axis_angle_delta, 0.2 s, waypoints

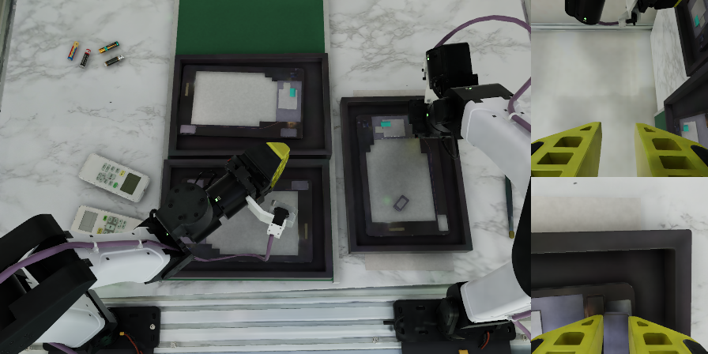R 359 -301 39, 33 -13 -93, -5 -99 12, 16. L 259 -18 164, 63 -78 -3, -1 2 -100, 20. Camera -1 -2 856, 30 2 -95, -2 -100 -3

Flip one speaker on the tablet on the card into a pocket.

right position: 0.0 0.0 0.0; rotation: -0.58 -0.69 0.43 0.7; gripper: 1.4
left rotation: 0.43 -0.80 0.42 0.8; gripper: 2.0
